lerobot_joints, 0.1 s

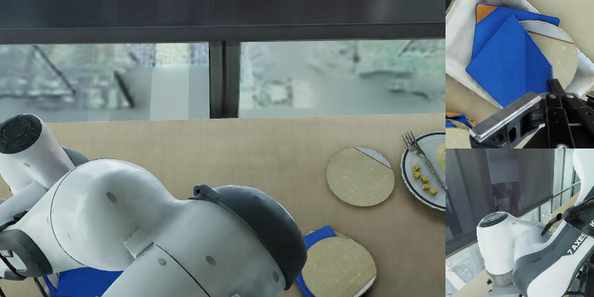R joints 46 54 -6 -89 3 144 87, 524 449 82, 3 -2 -100, 73 68 1, 2. Camera -10 190 1211, 53 0 -85, -1 -100 0
{"j1.pos": 46.0, "j2.pos": 53.9, "j3.pos": -5.9, "j4.pos": -89.3, "j5.pos": 2.8, "j6.pos": 143.6, "j7.pos": 87.0, "grip.pos": 2}

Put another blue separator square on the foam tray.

{"j1.pos": 44.5, "j2.pos": 55.0, "j3.pos": -4.4, "j4.pos": -87.3, "j5.pos": 4.1, "j6.pos": 141.9, "j7.pos": 85.9, "grip.pos": 0}
